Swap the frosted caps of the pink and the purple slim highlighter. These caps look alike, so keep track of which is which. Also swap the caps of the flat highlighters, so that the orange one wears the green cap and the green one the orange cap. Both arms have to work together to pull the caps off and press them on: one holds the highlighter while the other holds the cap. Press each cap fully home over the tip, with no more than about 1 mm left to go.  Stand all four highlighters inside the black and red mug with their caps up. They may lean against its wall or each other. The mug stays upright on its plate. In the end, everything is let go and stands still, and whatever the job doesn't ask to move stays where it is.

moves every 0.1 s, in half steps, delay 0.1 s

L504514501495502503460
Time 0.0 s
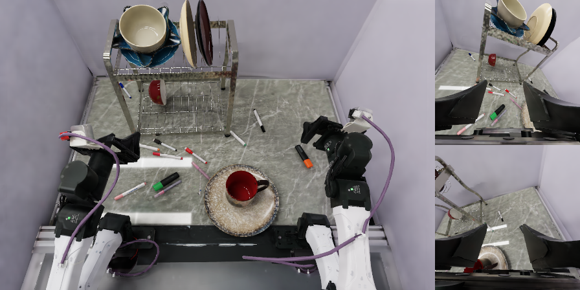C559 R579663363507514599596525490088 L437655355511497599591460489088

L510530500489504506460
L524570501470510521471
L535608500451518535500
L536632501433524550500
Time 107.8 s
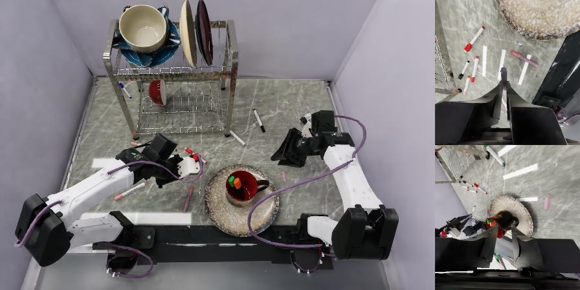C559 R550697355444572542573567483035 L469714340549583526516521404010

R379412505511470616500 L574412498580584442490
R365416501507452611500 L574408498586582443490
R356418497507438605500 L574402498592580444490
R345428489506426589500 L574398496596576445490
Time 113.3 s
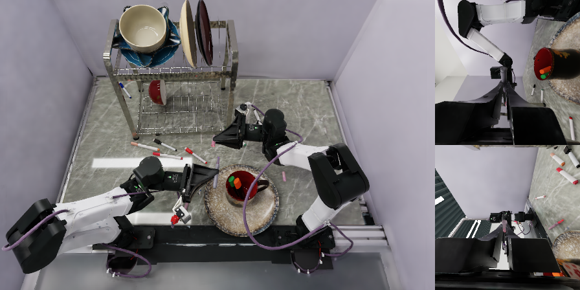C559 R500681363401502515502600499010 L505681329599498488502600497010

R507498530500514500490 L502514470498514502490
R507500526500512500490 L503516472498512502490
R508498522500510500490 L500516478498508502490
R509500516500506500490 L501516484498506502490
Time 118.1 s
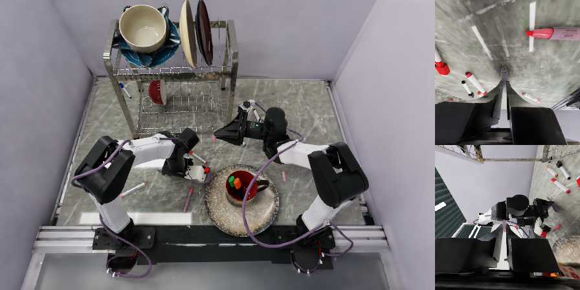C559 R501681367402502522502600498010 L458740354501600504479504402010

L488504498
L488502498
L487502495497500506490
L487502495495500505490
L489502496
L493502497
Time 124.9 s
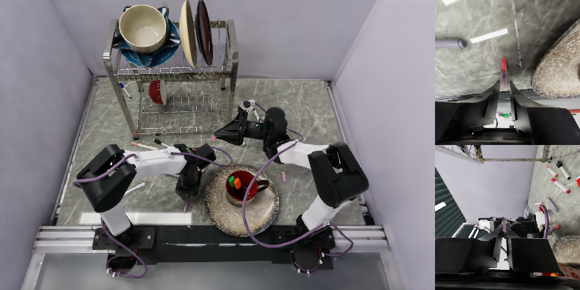C559 R501681367402502522502600498010 L478738332497600501598503480025

L496524499
L494520499
L494516499
L496516499
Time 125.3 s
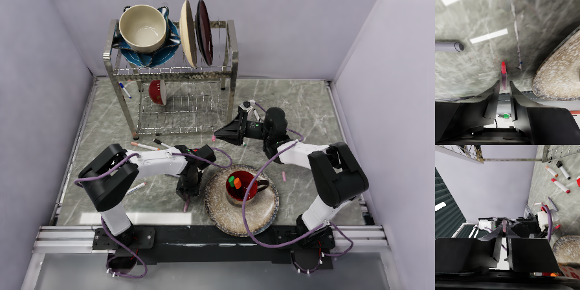C559 R501681367402502522502600498010 L478739332498600501598503480025

L494514499
L494514499495502505500
L494514499
L496508499
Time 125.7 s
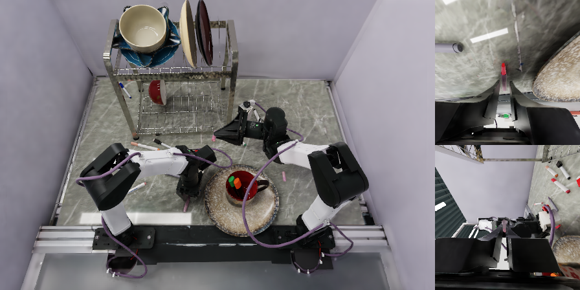C559 R501681367402502522502600498010 L478741331496600500598504480025

hold
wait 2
L500500502
L500502502
L499502504500500500474
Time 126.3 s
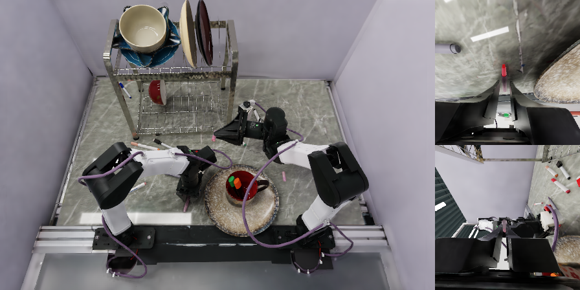C559 R501681367402502522502600498010 L478741331496600499598504480025

L500502502500500500474
L497502504500500500484
L498502502500502500491
L498502502500502500491
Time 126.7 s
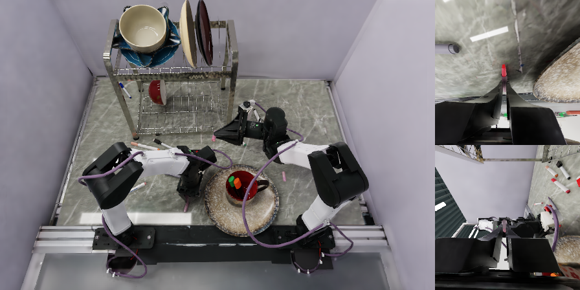C559 R501681367402502522502600498010 L478741331496600499598503479010

L498502502502502500491
R495502471500484500490 L498484500
R492506444500466500490 L498464500
R490508415500458500490 L504424499504486476491
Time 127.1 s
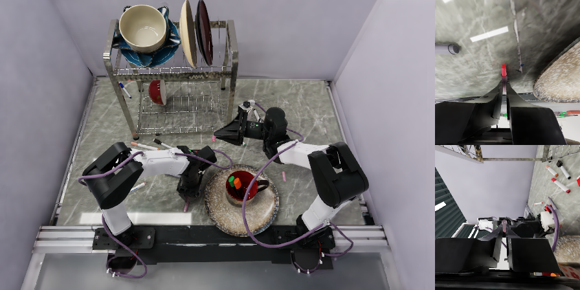C559 R501681366402502519502600498010 L478741331496600499598503479010

R491510398498458500490 L512382500507470452491
R489510417500468500490 L522356500511458423491
R494512436500478500490 L525356495506448403491
R499510461500488500490 L529378485497452396491
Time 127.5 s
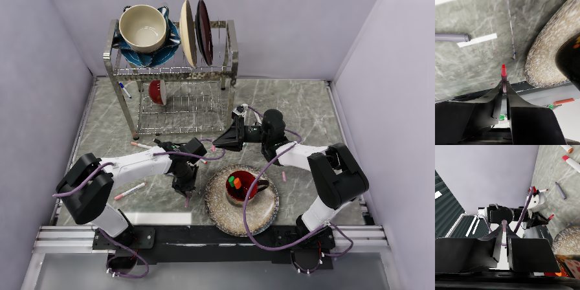C559 R499681357400502504502600499010 L479724332524597507597477492010

R503510474498494500490 L543390486493458389491
R503512476 L556384492492472380491
R503512476 L564370496496482373491
R500508480 L572350497499498367491
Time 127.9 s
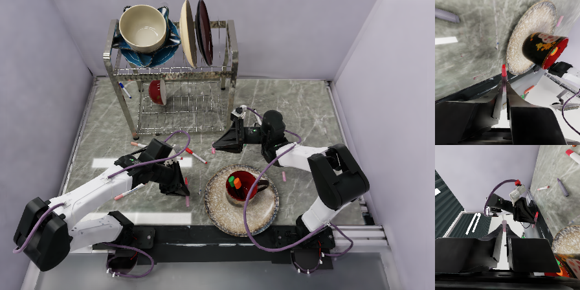C559 R500681356400502503502600498010 L482711330565575514574434513010

R499504485 L574332494503512364491
R497500493 L593320495510530374491
L604310497518540381491
L604336501521536408491
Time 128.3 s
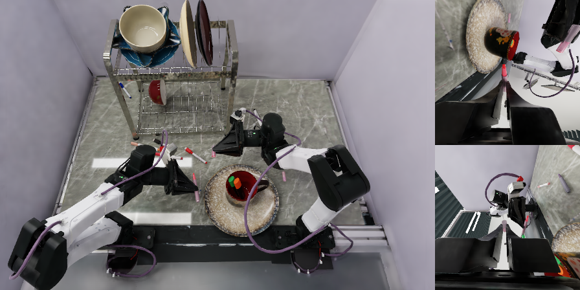C559 R500682354400502501502600499010 L491696331593534512532407516010

L598366498521530431491
L571394491520524447491
L540410493520514461491
L512414500522504470491
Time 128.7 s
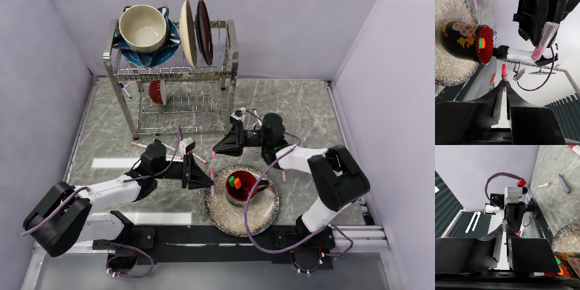C559 R500682354400502501502600499010 L503688330599514501514402513010

L504426501519502477491
L502440500516502483491
L502446500513502484491
L502452498513502486491
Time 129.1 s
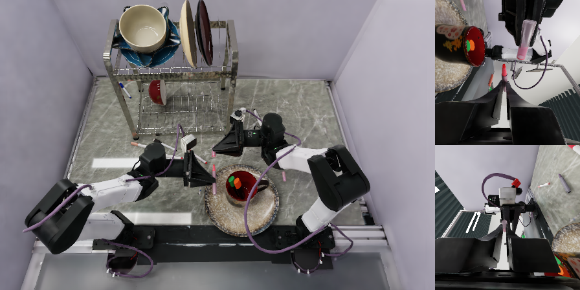C559 R500682354400502501502600499010 L503683331600508502508401508010

L500466498510502490491
L500486498505502497491
hold
L500506500
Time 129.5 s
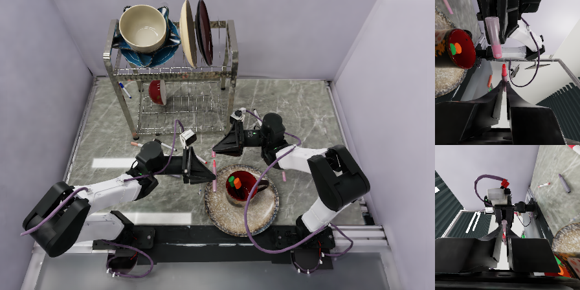C559 R500682354400502501502600499010 L503678330600503501503400503010

L500508500
L500508502
L502508500
L500508502
L500506500
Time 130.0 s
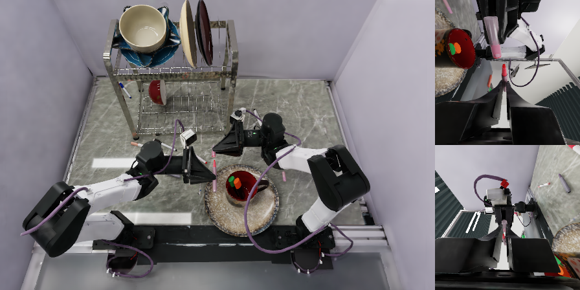C559 R500682354400502501502600499010 L503678330600503501503400504010

L500506502
hold
hold
hold
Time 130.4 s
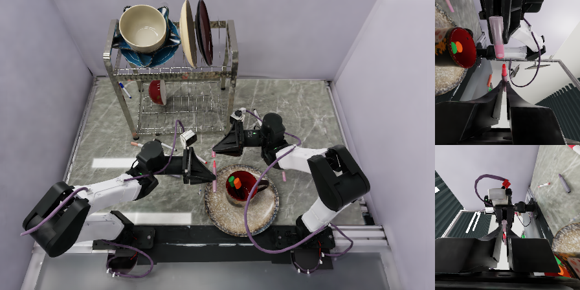C559 R500682354400502501502600498010 L503679330600504501504400505010

R501498496
R501498492
R502496488
R503494486
R503490484
R503488484
R502490490
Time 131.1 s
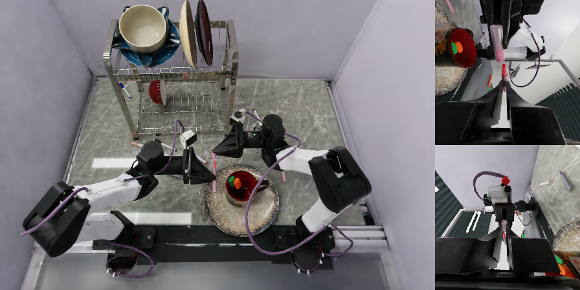C559 R500681352400502500502600499010 L503679330600504501504400504010

R501494494
R502496500
hold
hold
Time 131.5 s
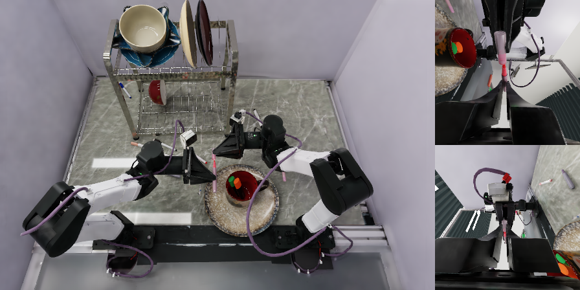C559 R500681351400502499502600499010 L503679330600504501504400504010

hold
R502496500
hold
hold
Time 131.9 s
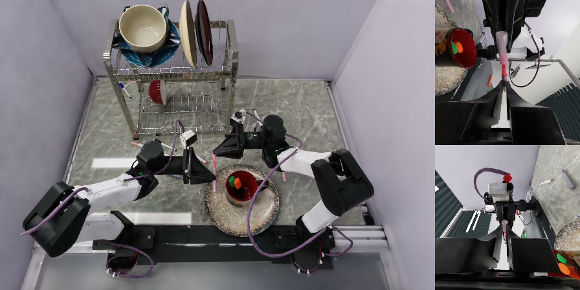C559 R500680351400502500502600499010 L503679330600504501504400504010

R500500500500498500490
R501500496
R504500491500492500490
R505500485500490500490
R506500479500486500490
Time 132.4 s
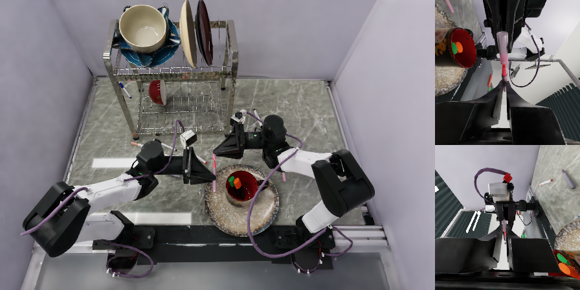C559 R500680351400502500502600498010 L503679330600504501504400504010

R506500477500484500490
R506500479500486500490
R505500483500488500490
R502500480500500500490 L500500508
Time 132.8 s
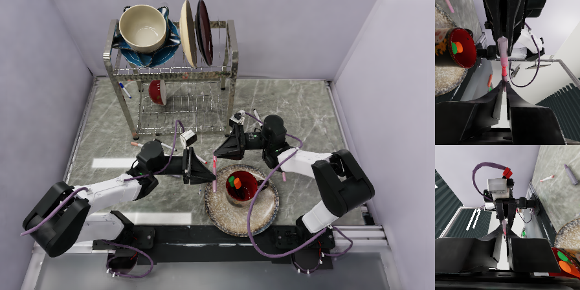C559 R501680349400502496502600498010 L503679330600504501504400504010

R497500475500510500490 L501500518
R500500457502500500490 L500498535500490500491
R500494447502486502490 L496494552500480498491
R499492461504484503490 L495492546502480498491
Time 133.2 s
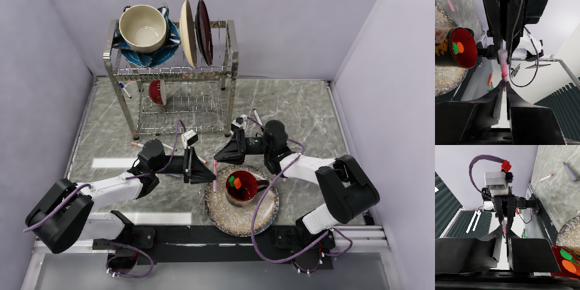C559 R501681346400502501502600498010 L504679331600504499504400504010

R502496447502472502490 L495494560500472498491
R504498436502466502490 L495494568500468500491
R506498426502462502490 L496492577500462498491
R506496426502462502490 L496492575500462500491
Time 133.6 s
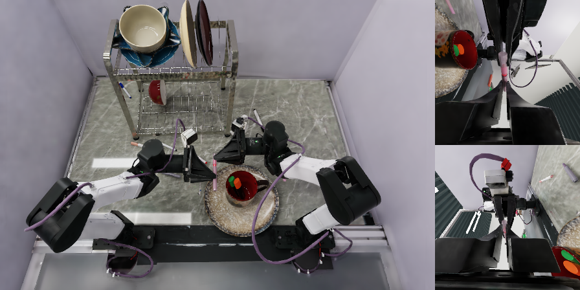C559 R501681346400502502502600497010 L504679331600504500504400504010

R507496420502458502490 L495490580500460498491
R508496416502456502490 L494490586500456498491
R509496410502452502490 L493490592502454498491
R508496404502450502490 L492488598502450498491
R509496398502446502490 L492488604502448498491
R510494394502444502490 L492488608502446498491
R511494398502446502490 L492488604502446498491
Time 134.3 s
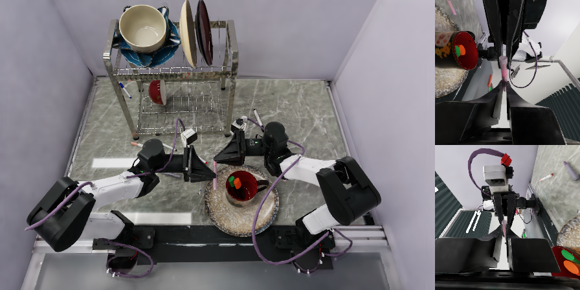C559 R501682345400503501502600497010 L504679332600504500504400505010

R511496400502446502490 L492488604502448498491
R513494401502446502490 L492486604502448498491
R511496400502446502490 L492486604502446498491
R511494400502446502490 L492488604502446498491
R511496400502446502490 L492486604502448498491
R511496400502446502490 L492488604502446498491
R511496400502446502490 L492488604502446498491
R508494428502460502490 L494488576502462498491
R504494456502474502490 L497490548502476498491
R501492482504488503490 L498492522500488498491
R497492507504502503490 L499492494500502498491
R497492507 L499494496500502500525
R497492506 L500492498500500498525
R497492504 L500494498500500498522
R497492504 L500492500
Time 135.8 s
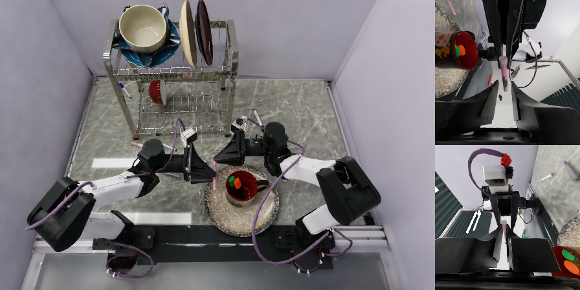C559 R501681345400502501502600497010 L504679332600504500504400504034

R497492504 L498494500
R497492504 L498494500
R497492504 L500494498
R514490503 L482494499
R533490500 L465496500
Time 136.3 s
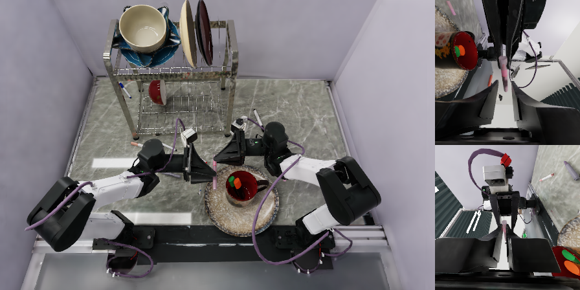C559 R501681345400502501502600497010 L503679332600504500504400504034

R542486496529510495490 L429514511484484511500
R547482487555522490490 L397540517465470526500
R541486477579530478490 L392570524441456542500
R532502482591536469490 L401598528425450553500
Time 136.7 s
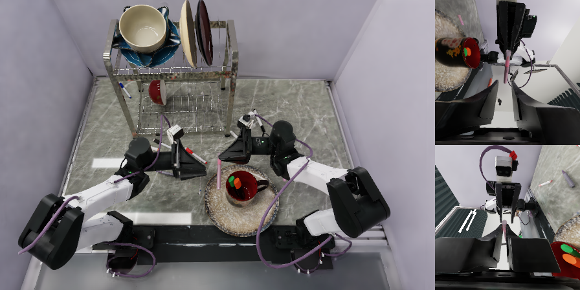C559 R506674343400500508502598520010 L491677338598507517506400508034

R523526494592540456490 L419626527409446560500
R516544501590542444490 L426632535404442567500
R515548505590538436490 L427626533409438572500
R519536510593538430490 L423618528414440575500
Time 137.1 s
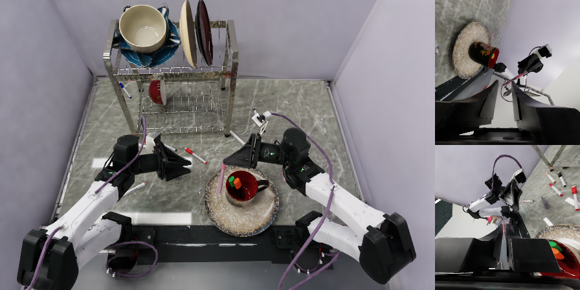C559 R508674338404508526523577560010 L480690346585540534522414547034

R526524513596534425490 L417620527415440582500
R530522512597532421490 L412622524415442586500
R544524502590528421490 L406622523414444588500
R554524496581526426490 L403618518416446588500
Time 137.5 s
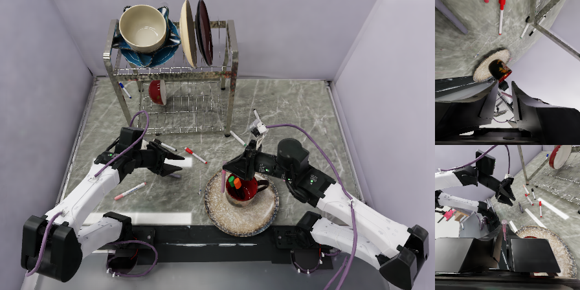C559 R508675335411520541546533582010 L470705356553578533530446579034

R563524492558524444490 L404626512420452589500
R563518490538520462490 L406630504422460587500
R550512503521518477490 L425612490438470572500
R533510510511514486490 L441588477451480554500
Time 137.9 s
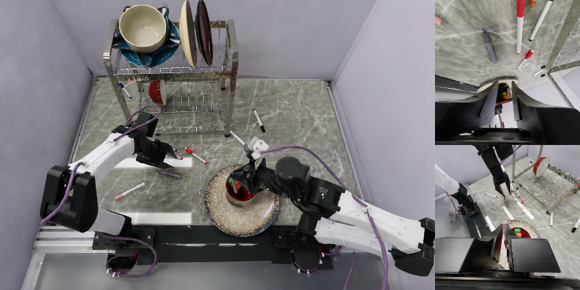C559 R515676330418524552554504584010 L459724363515598509525487596034

R518520514505510487490 L461546468471488535500
R508530510502506488490 L475518469479492523500
R505544505502502490490 L483506472485494515500
R504562503501502492490 L485506471486496512500
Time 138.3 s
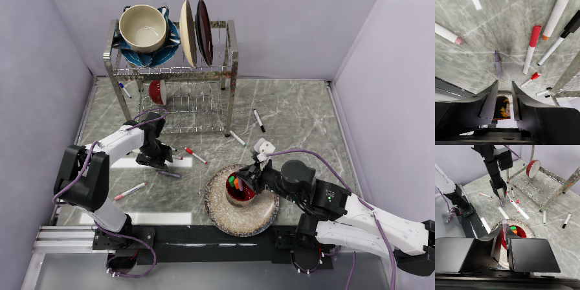C559 R517676331421525556558502582010 L455729363505600504522495598034

R502594502501500492490 L486508469484498509500
R499608504 L488508467484498509500
R495610503 L488508469484498509500
R493604505506500503490 L491506474489498506500
